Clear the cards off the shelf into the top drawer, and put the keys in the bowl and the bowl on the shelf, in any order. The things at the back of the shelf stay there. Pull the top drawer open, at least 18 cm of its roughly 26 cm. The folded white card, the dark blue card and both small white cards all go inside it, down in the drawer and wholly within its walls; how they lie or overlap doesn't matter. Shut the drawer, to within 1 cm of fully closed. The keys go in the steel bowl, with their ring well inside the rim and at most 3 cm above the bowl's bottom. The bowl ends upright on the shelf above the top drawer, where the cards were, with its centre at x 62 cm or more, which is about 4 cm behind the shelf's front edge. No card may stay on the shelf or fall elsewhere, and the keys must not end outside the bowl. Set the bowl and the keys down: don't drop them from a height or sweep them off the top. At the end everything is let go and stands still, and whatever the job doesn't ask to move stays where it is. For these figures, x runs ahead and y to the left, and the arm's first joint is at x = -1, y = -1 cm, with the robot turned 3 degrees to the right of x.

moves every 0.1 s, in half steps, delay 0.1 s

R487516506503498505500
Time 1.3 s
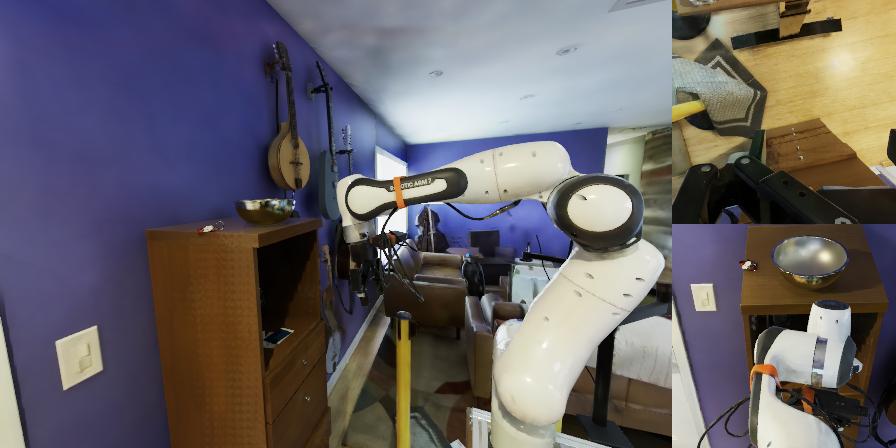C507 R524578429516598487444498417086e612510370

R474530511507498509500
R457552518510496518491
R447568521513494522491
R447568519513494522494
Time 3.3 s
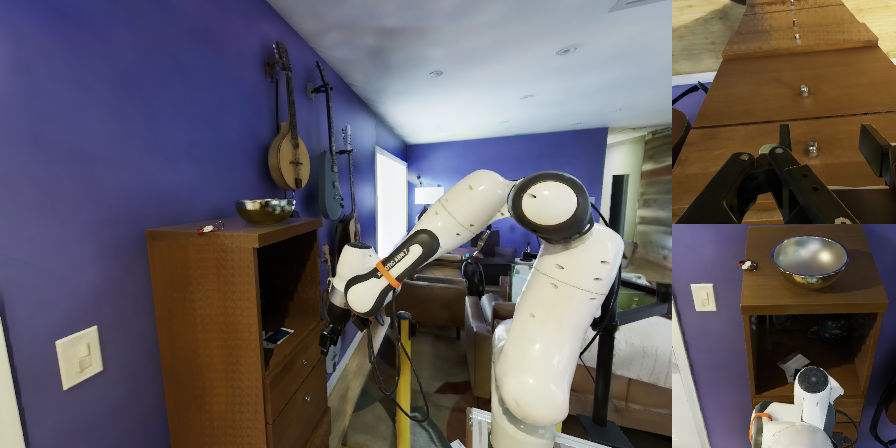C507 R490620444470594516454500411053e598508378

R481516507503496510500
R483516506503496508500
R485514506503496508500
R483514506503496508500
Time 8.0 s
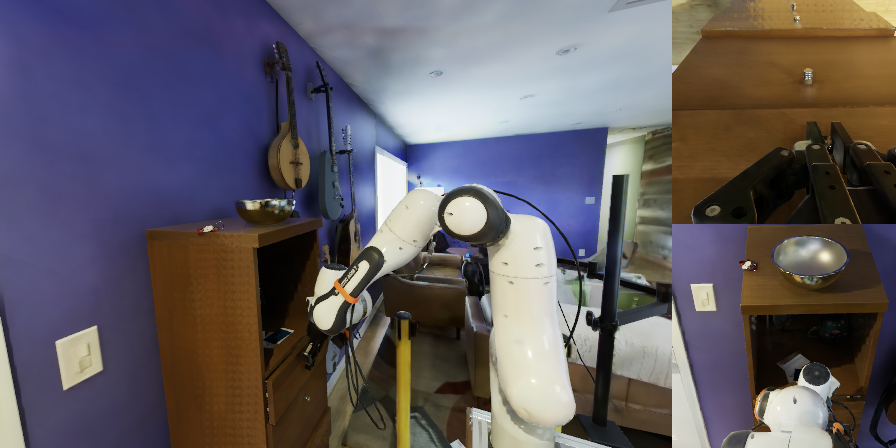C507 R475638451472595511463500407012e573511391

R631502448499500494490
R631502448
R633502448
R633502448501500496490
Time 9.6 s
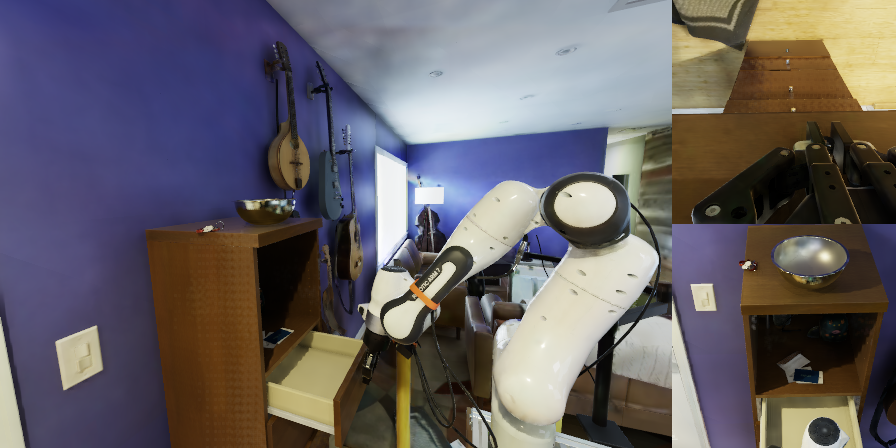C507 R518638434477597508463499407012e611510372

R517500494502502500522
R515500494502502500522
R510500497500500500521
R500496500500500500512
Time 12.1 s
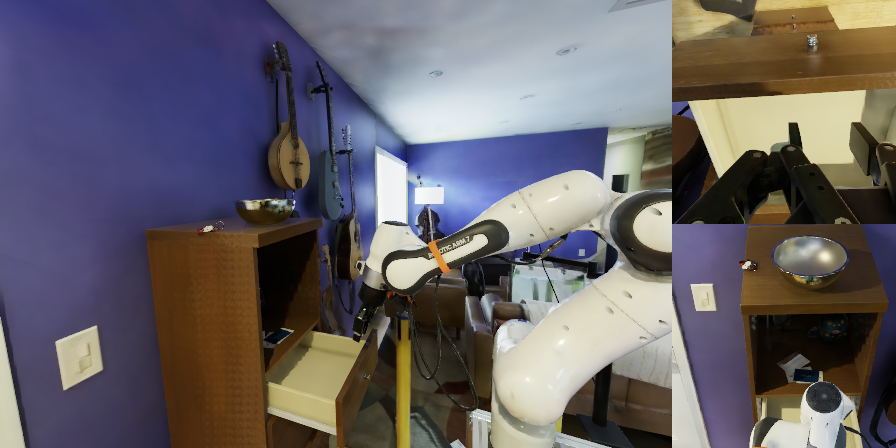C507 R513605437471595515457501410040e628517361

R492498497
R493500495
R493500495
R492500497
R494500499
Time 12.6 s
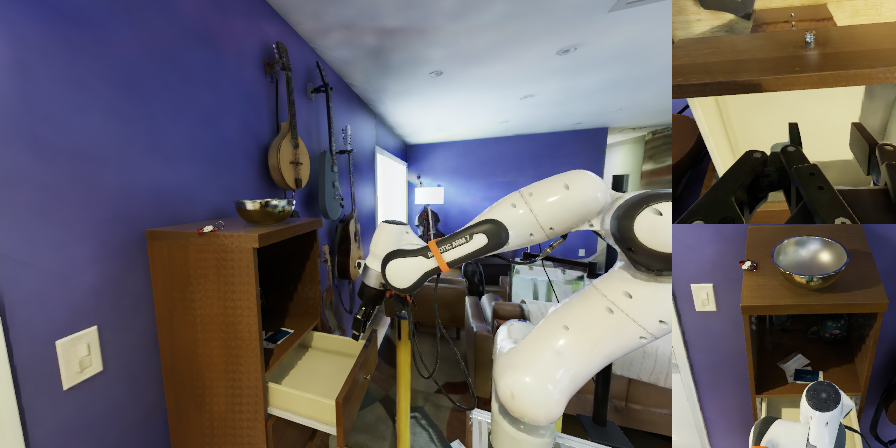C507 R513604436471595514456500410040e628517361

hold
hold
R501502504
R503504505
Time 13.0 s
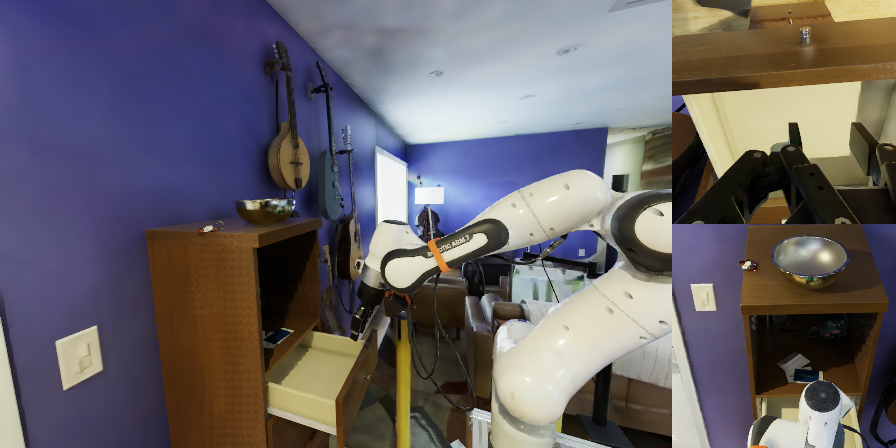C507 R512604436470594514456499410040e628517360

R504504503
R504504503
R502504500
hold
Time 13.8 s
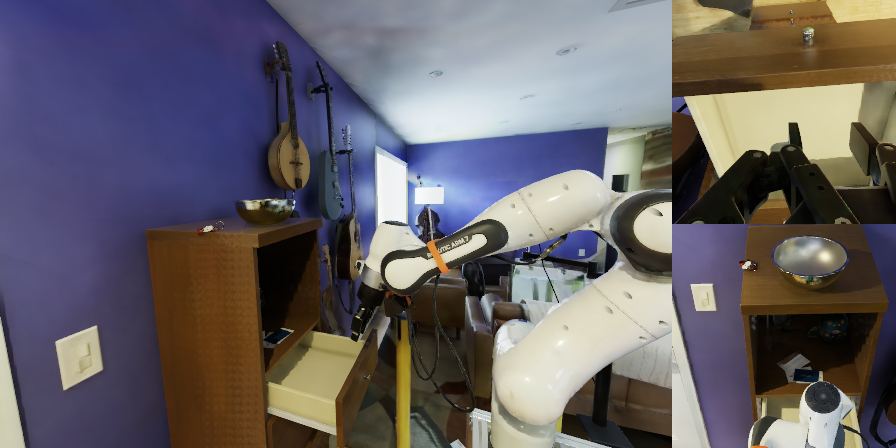C507 R512604436470594515456500410040e627517360

R498496500e504502501
R490488501499502504500e507502509
R477476503499504510500e513500522
R463462505496508516500e520500541
R447446507493512521500e527500564
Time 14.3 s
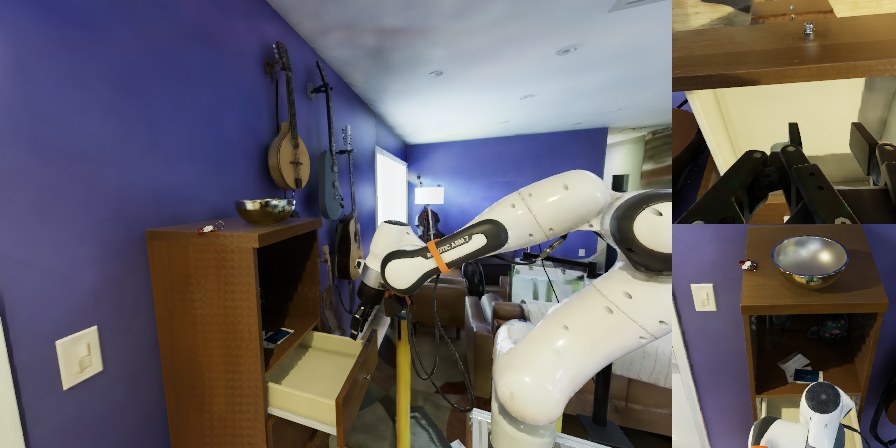C507 R510603437467593515455499410040e628517362

R434434509490516525500e530500585
R423426513488518527500e528500603
R417426517484520528500e520500616
R410428524480524527500e510502629
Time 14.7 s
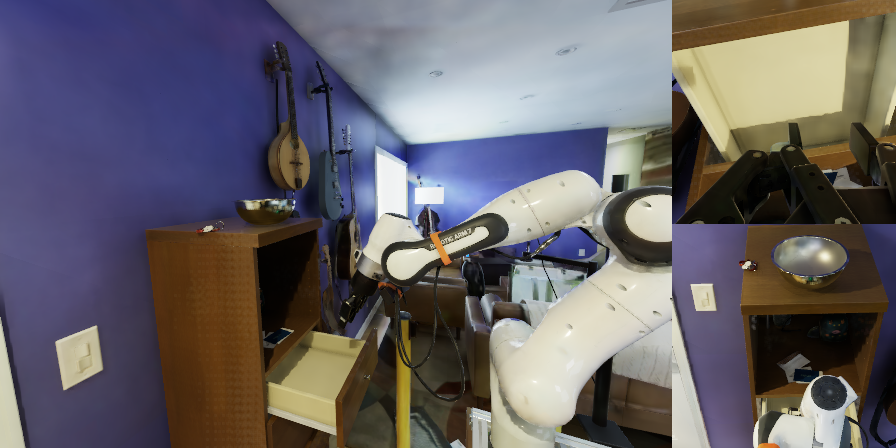C507 R502594438456589514451490414040e632518371

R405434531476526527500e495502637
R398444536472530526500e480504643
R393458541470532524500e465504645
R391472545469534522500e449508644
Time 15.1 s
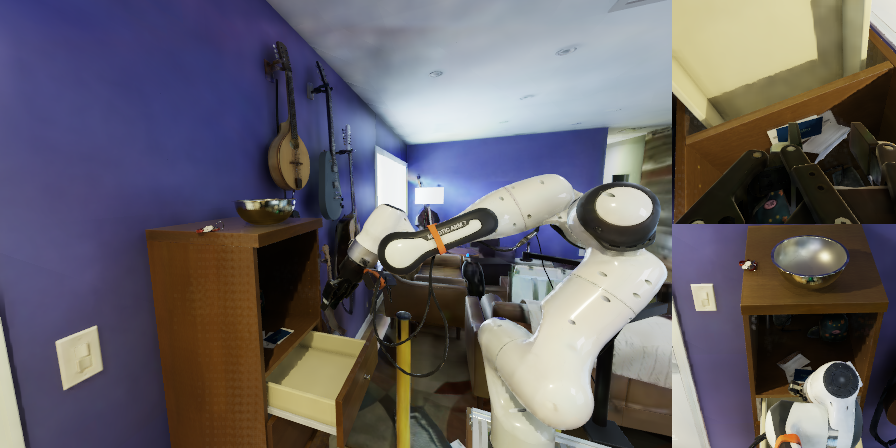C507 R487583443442581510443469424040e632519391

R386488549467534518500e436510640
R384502550466534515500e422512634
R382518550466536511500e410514625
R382532548468536510500e400516611
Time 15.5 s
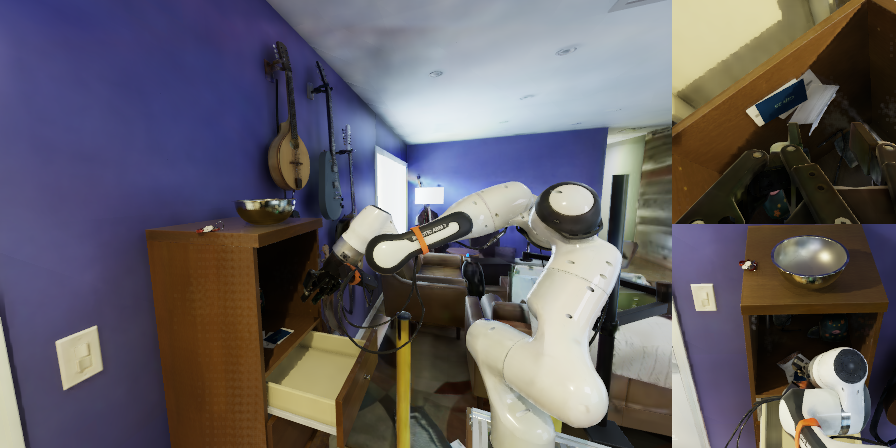C507 R474581448435576507438452438040e626520407

R383542542471536506500e393516598
R386552538475534505500e389516583
R390556533479532503500e387516571
R397560530482530501500e387514557
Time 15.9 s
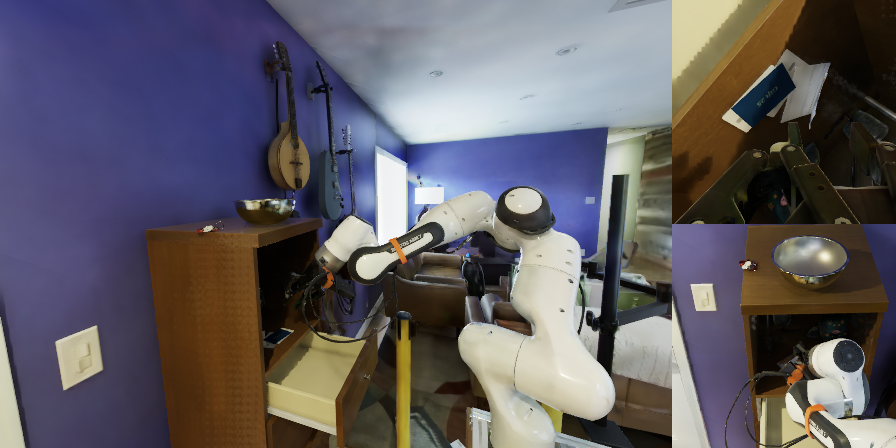C507 R459587453432573505432441457040e613523422

R404560525486528500500e391514543
R412556522490526499500e397510530
R421550519492524499500e404508521
R431544517496522499500e414506510
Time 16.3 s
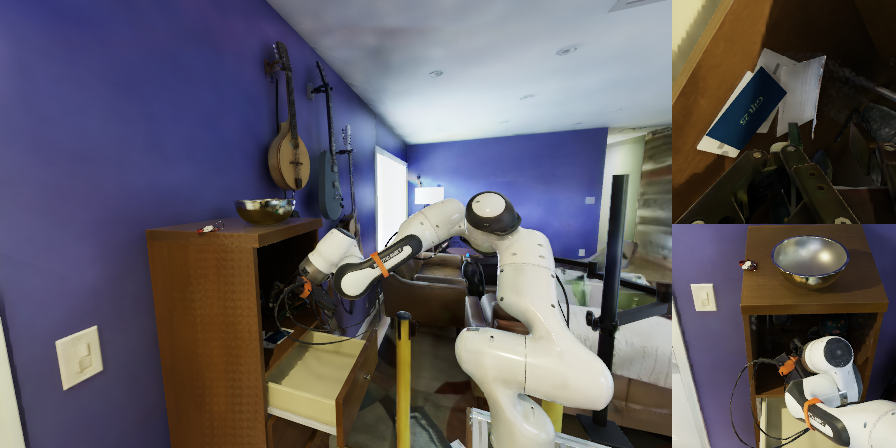C507 R446596455432573506429436471040e600526429

R443536516498518498500e427504504
R456528514500516498500e439502500
R468520514502512498500e454498496
R478512513504510499500e467496493
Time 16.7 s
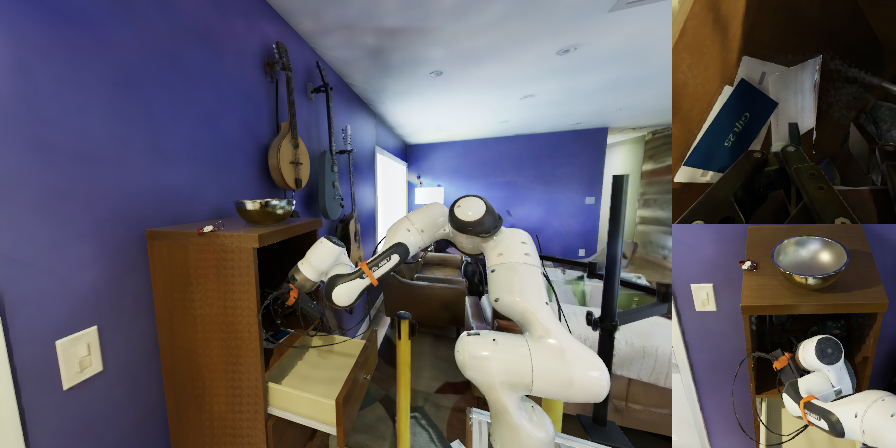C507 R439601455432573508428435478040e592527432

R486508512505508497500
R490506511505506497500
R492508511505506497500
R493508509505506497500
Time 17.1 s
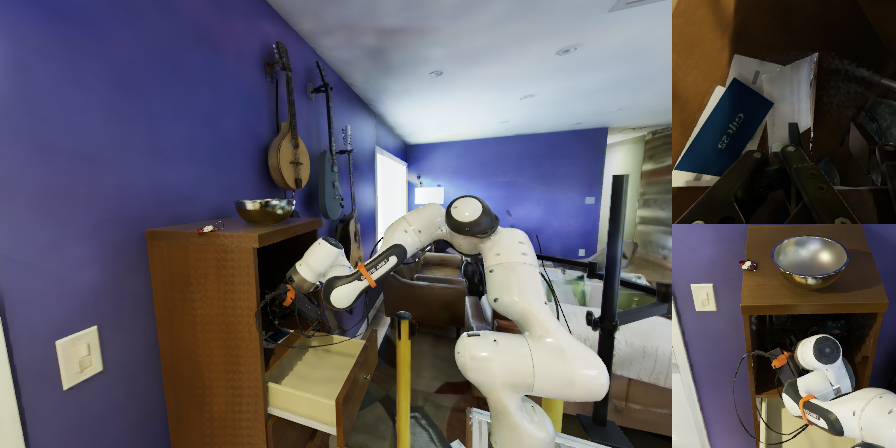C507 R437601456432572509428434479040e590527432

R493508507503504496500
R495504503
R497502504
R502504502
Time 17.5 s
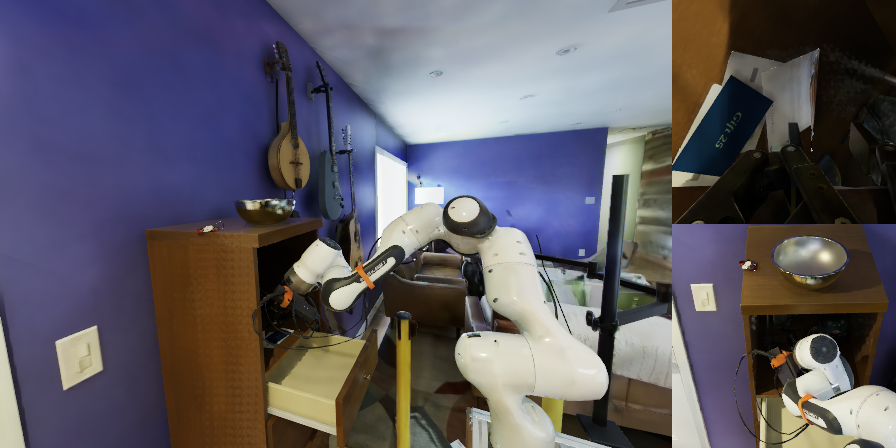C507 R436602456432573511427435479040e588527431

R504504503
R504504501
hold
hold
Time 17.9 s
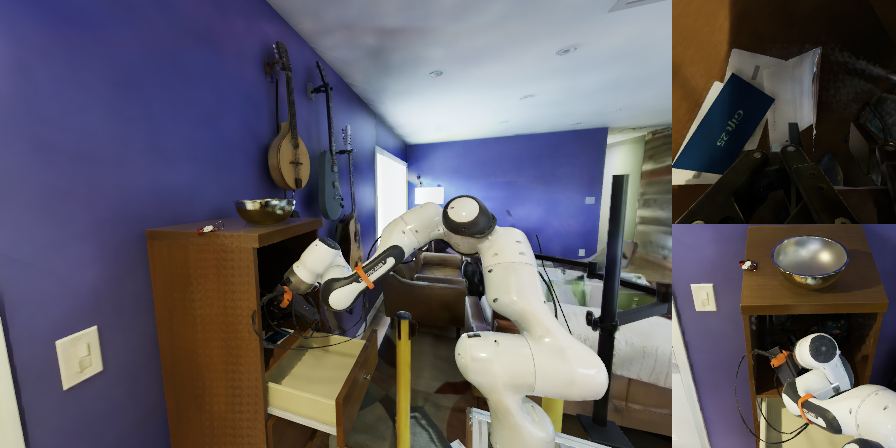C507 R436602457433573512426436479040e588527431

hold
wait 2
R490512501500500500495
R480524501500500500495
R465540503500500500491
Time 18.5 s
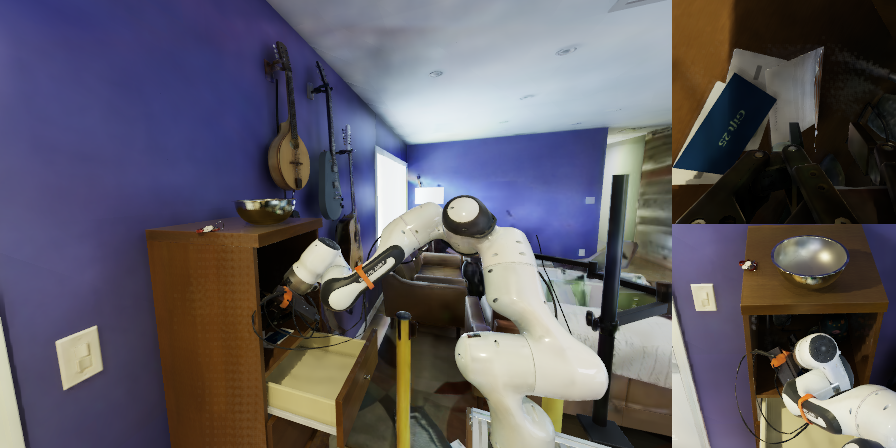C507 R436603457433574512426436479037e587527431

R453548503500500502494
R451542503497498504494
R453534503497498506500
R465520503497498508500
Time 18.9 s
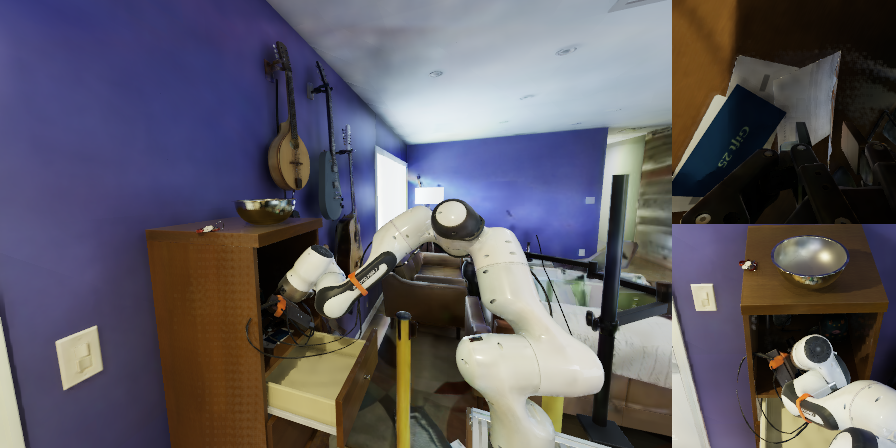C507 R431610458435575513424439479028e581529432

R475510503497498508500
R484504500497498508472
R486500498497498508472
R488498496497498508476
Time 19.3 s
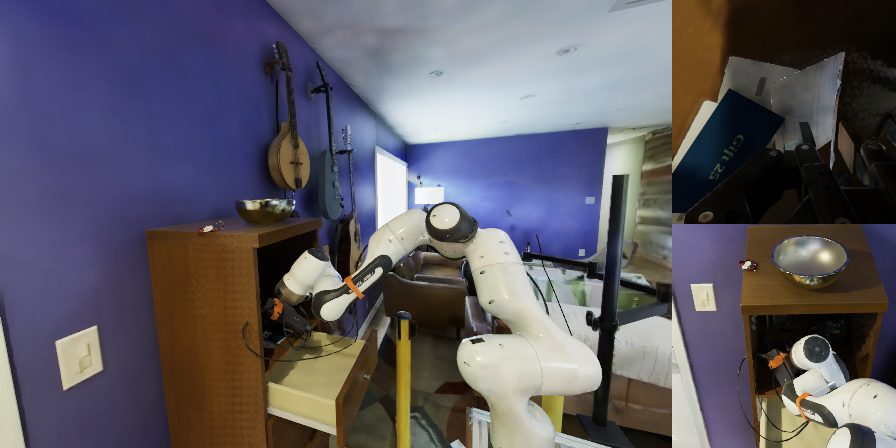C507 R430612459435575513424438479019e578531433

R489500494497498506486
R491502495
R492504497
R496504497
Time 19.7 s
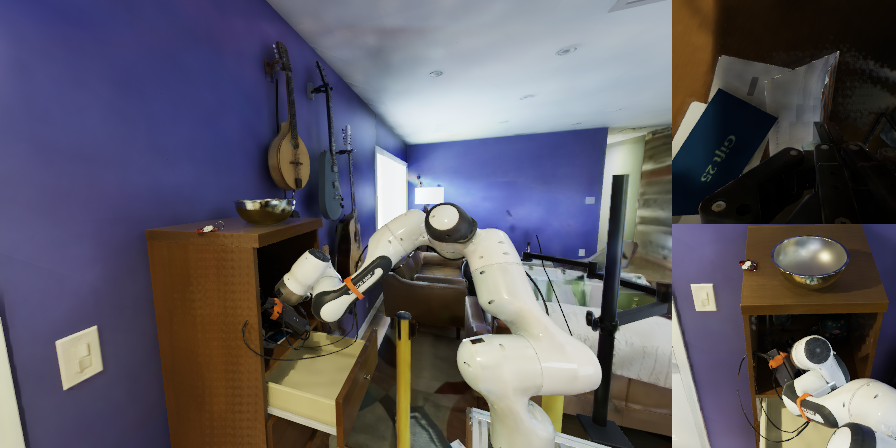C507 R429611458433573513426436479002e578531433

R498506498
R500506498
R502506498
R502506498
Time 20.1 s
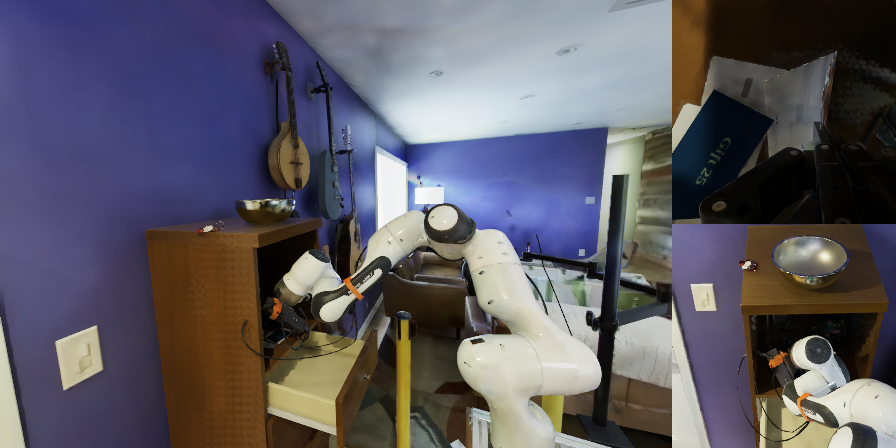C507 R428611458432573512427435479002e577532434

R502506498
R490498499
R480492499
R474490500
R486472502
R497454504
R503456505
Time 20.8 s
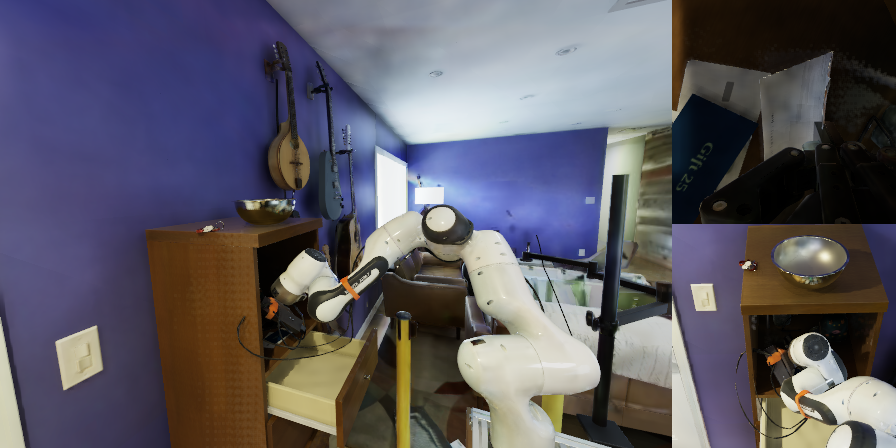C507 R425610458433573512426436479001e576532434

R507460505
R509470507
R509478505
R509480505
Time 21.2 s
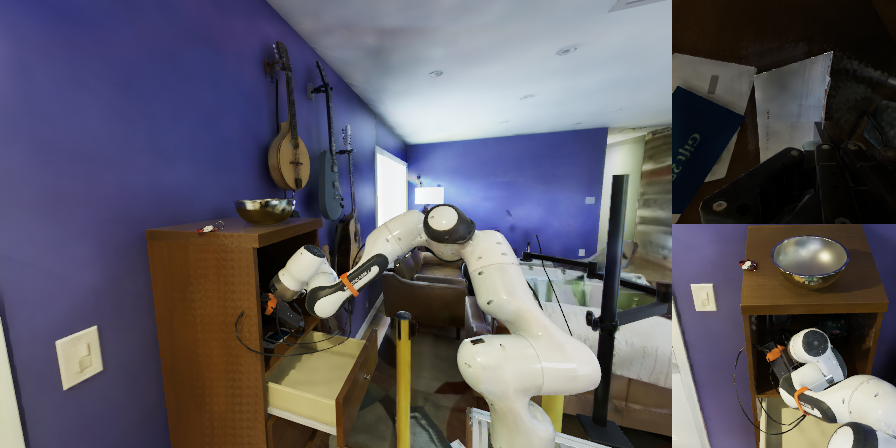C507 R425607458433573512427435479001e577532434

R508480503
R508482503
R506488503
R506494501
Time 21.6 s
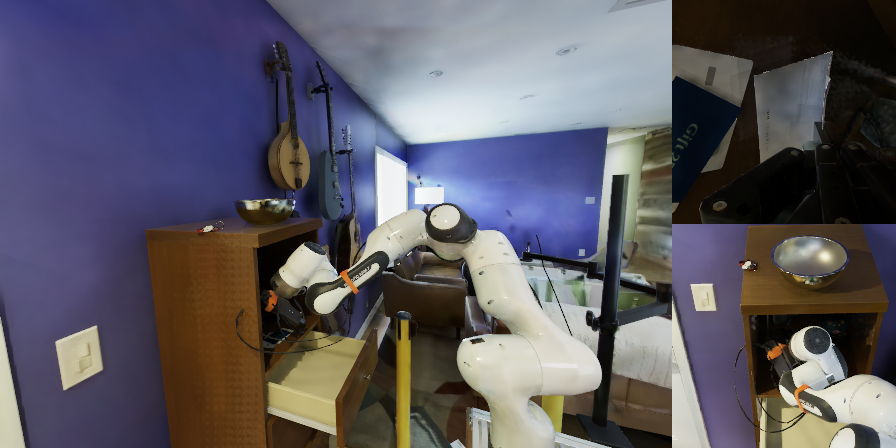C507 R425605458433573511426436479001e578532434

hold
hold
hold
hold
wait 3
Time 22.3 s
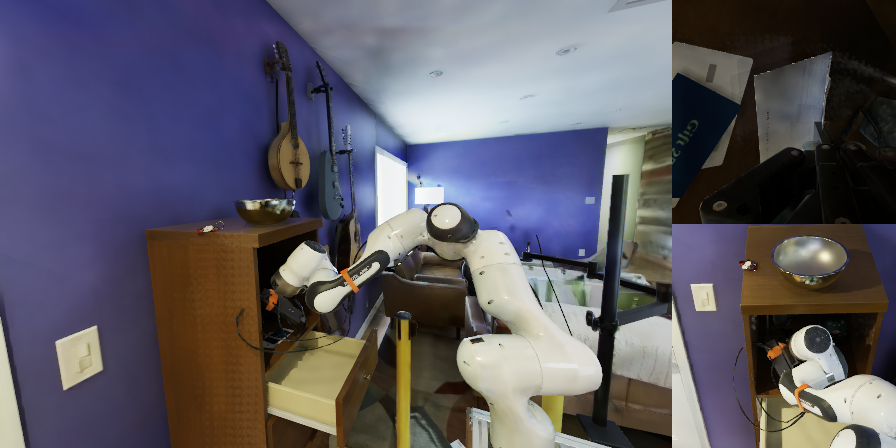C507 R426605458433573511426436479001e578532434

hold
hold
hold
hold
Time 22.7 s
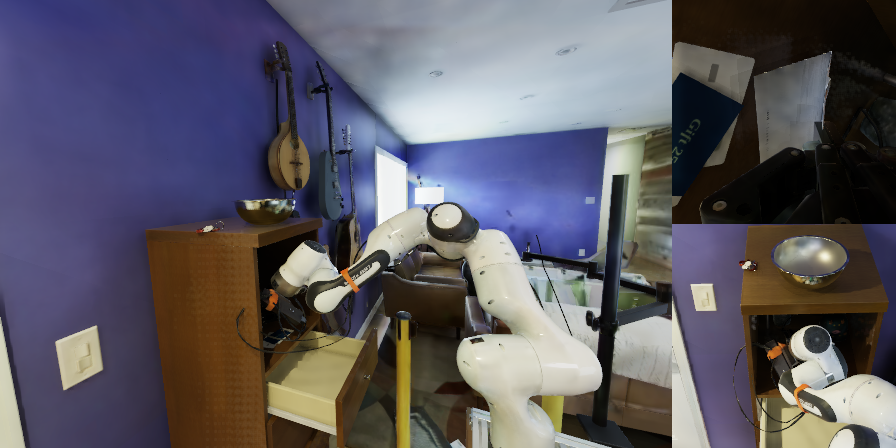C507 R426605458433574512426436479001e579531434

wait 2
R517498492
R536496485
R562490472
R580486465
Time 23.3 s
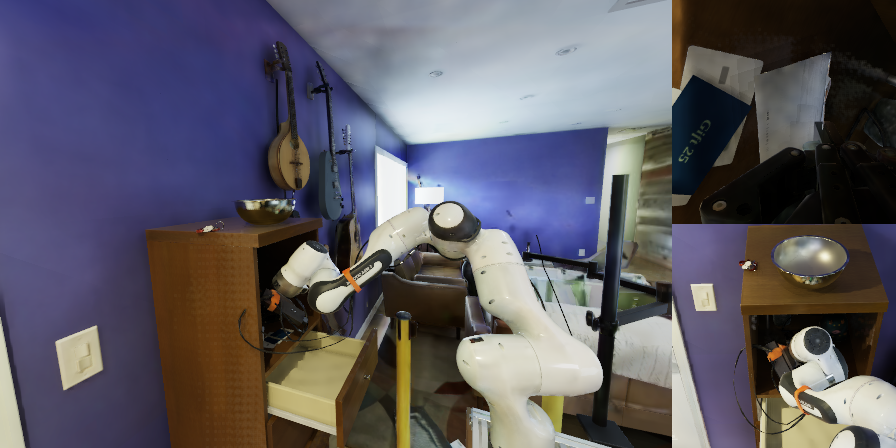C507 R429605457434574512426437479001e582529432

R586486462
R591488458
R593488457500500500499
R593486455500500498499
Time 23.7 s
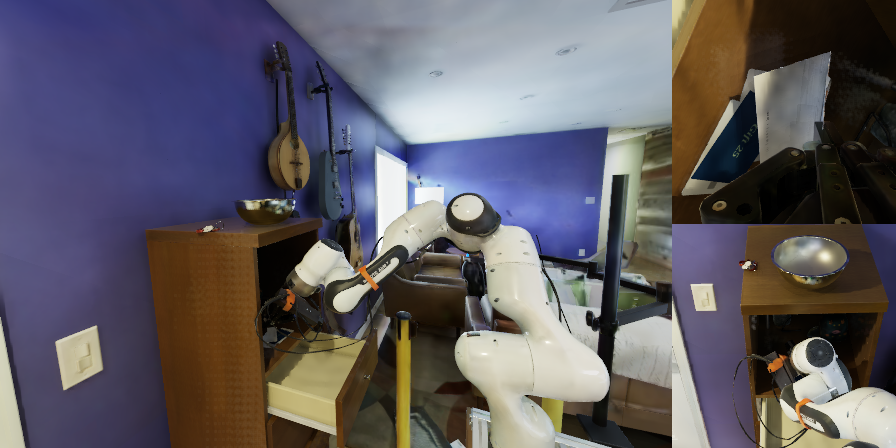C507 R441603453434574512425437479001e591525428

R591486454501496496499
R591486454503494492499
R591484456504492488499
R589480456504490488499
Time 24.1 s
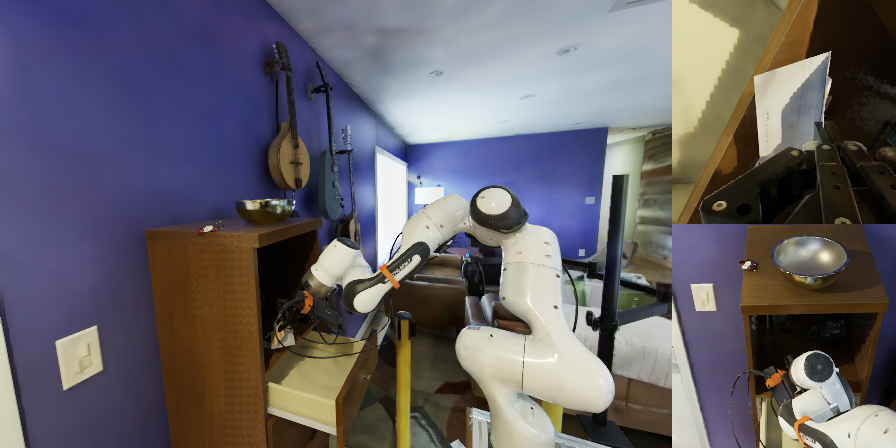C507 R457604446439578513421443477001e604521422

R589474456504486488499
R589468456502486488499
R589472456501484490499
R589476456501484490499
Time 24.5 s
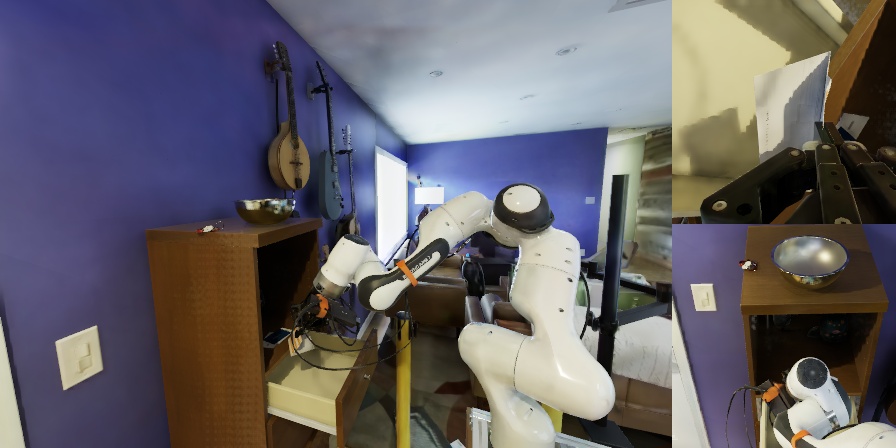C507 R469606441447584514416452474001e614521418

R585482457501484492499
R559508468500486498499
R535532479500490502499
R516552490499492504499
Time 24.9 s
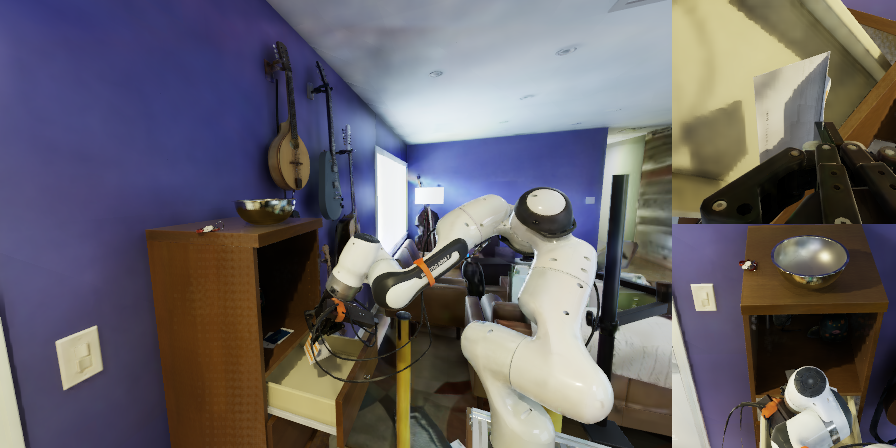C507 R481609435454588512414459470001e624524418

R498562498501492508499
R487568504503494510499
R479566507505496509499
R475542505505498509499
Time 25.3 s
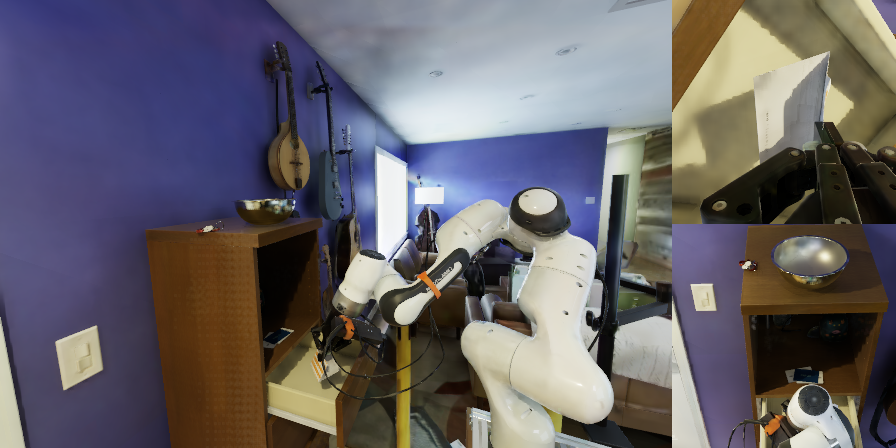C507 R484622434454588509414459468001e622524418

R469532506505498507499
R467524505505498509499
R469522508505498509499
R468516510505498509499
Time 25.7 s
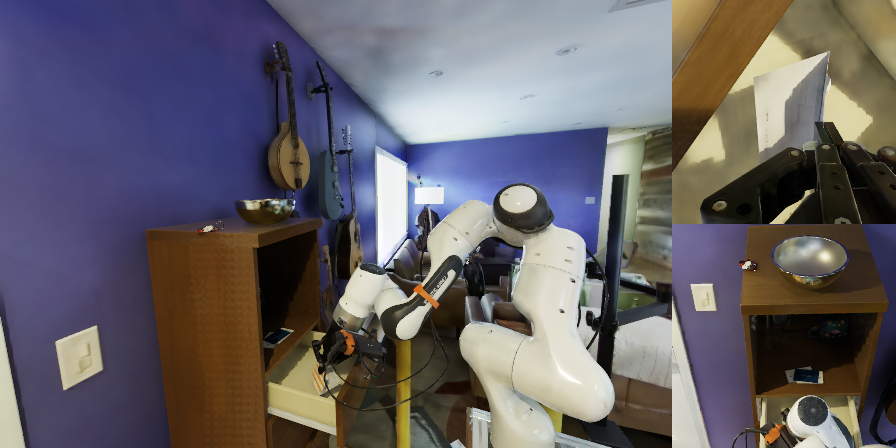C507 R484631434454589509414459468001e614520417

R470508510505498509499
R468502510505498509499
R468498510505498509499
R469496508505498509499
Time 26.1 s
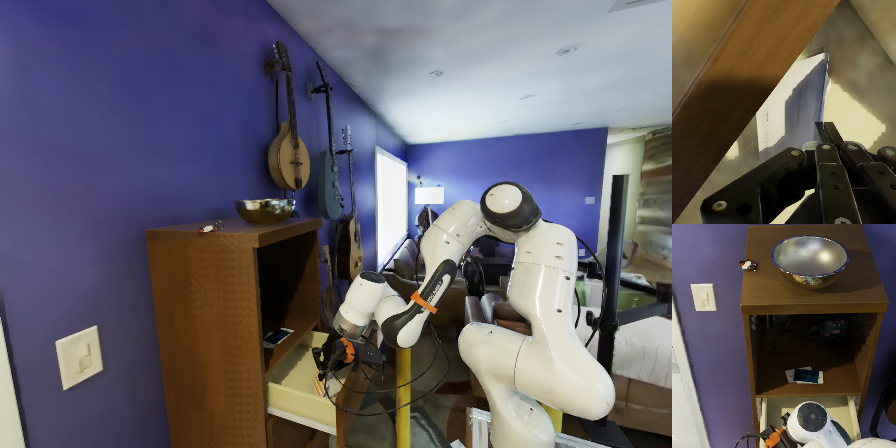C507 R484636434455589509414459468001e607518416

R469496508503498508499
R469496506503498508499
R473496506503498506500
R479494505503496505500
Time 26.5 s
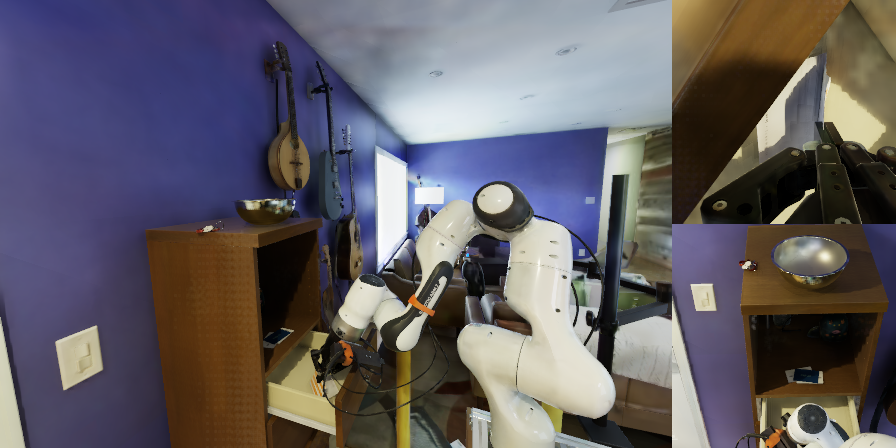C507 R482637435453588509415458469001e603517415

R483494504504496503500
R486494502504496503528
R486494502504496503528
R486494502504496503524
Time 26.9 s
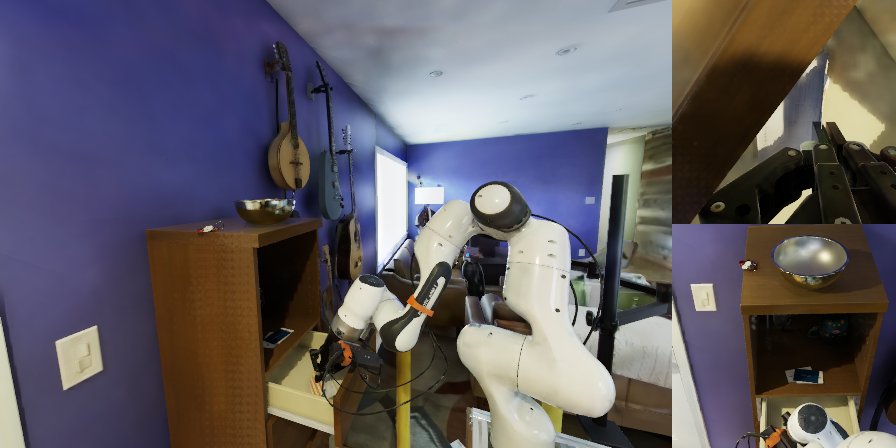C507 R482638435453588510415458468009e602517415

R482488501503498505514
R482486501501500504505
R488488502
R492492501
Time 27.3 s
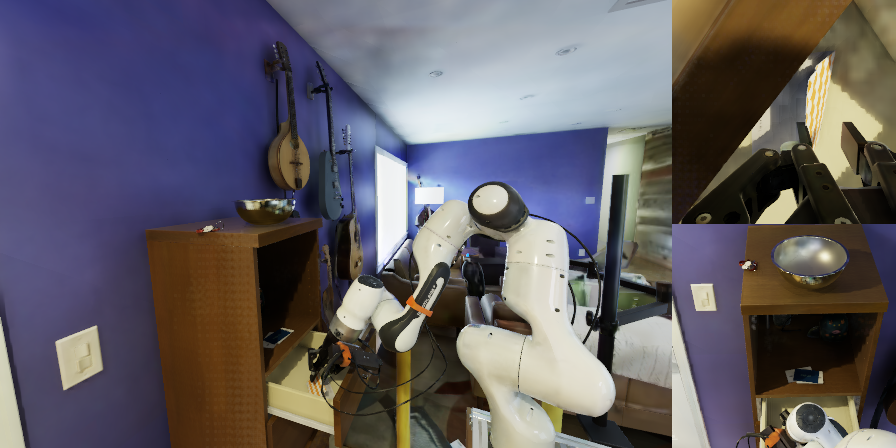C507 R481637435452587511416458467028e600517416

R498496500
hold
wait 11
R508480497
R515460496
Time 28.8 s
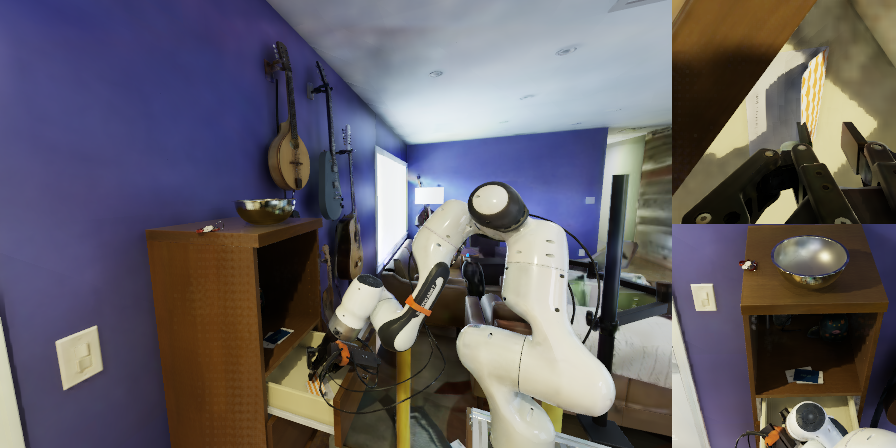C507 R480636435451587511416457467028e602517416

R516426500506490497500
R516400504513480494500
R509386507517468492510
R503382510521462491510
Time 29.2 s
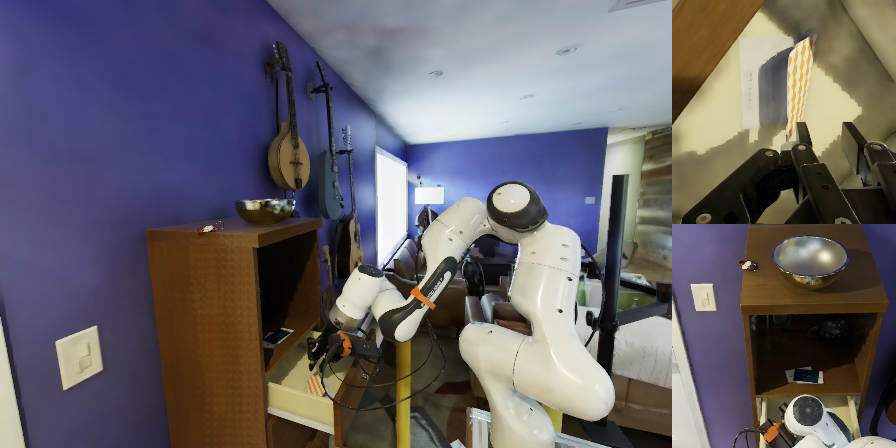C507 R480627436452587514417460461029e611519416

R489400519523460493515
R478420525527460492507
R460452537531460494515
R445474545533460495509
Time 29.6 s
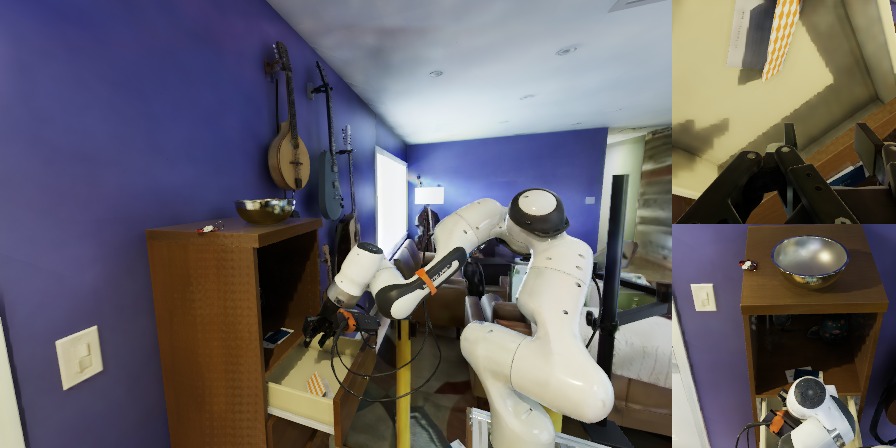C507 R478611439450585516426467442047e622525420

R430492553537462495518
R419506561539464497510
R432508551531474498508
R428510554533474499510
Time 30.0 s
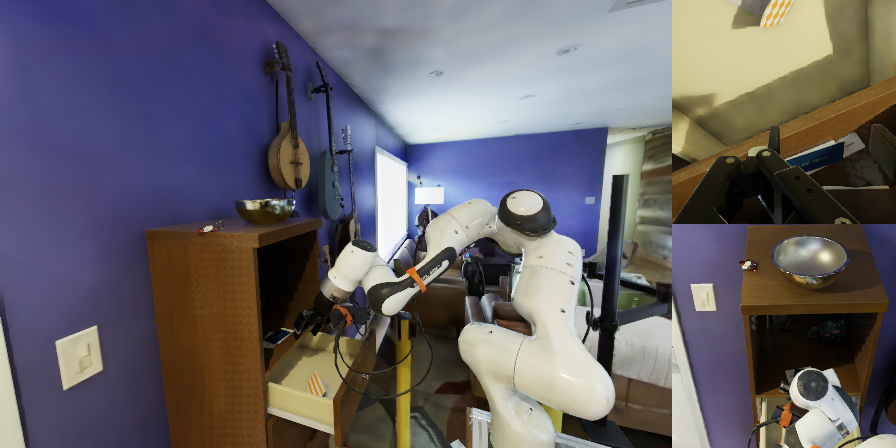C507 R471609446446582519438476426066e617525423

R423506560536472499511
R432504553533476499508
R426504554529478498507
R418500555529480498507
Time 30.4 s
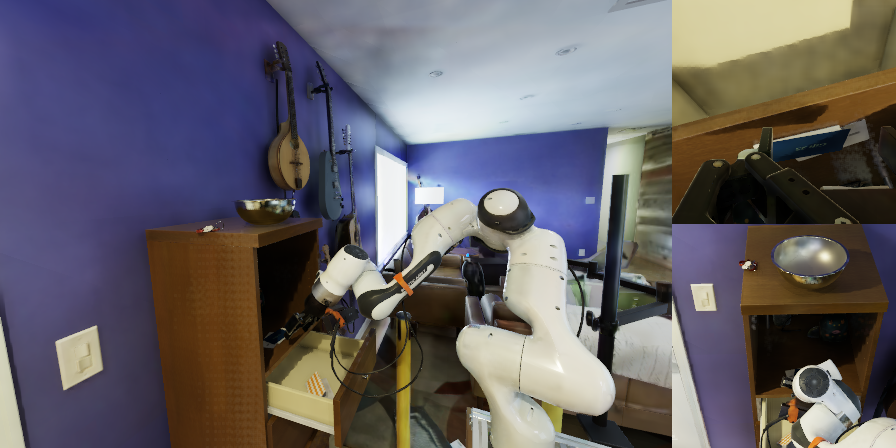C507 R462611452442578522447485417078e606524426

R409500558529480498505
R401500557525482497500
R397498554521484497500
R400496549518486499500
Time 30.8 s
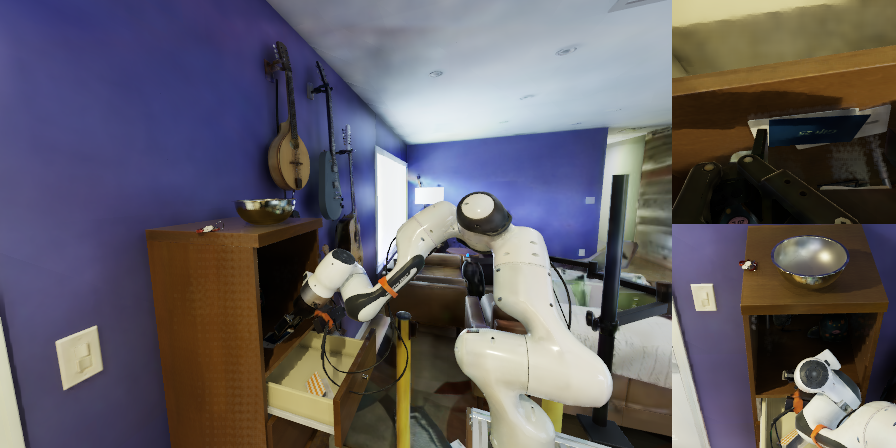C507 R450613460440576525455494411084e595526430

R420494537514490498500
R433504533509492495500
R443510530505494493500
R445512529503494492500
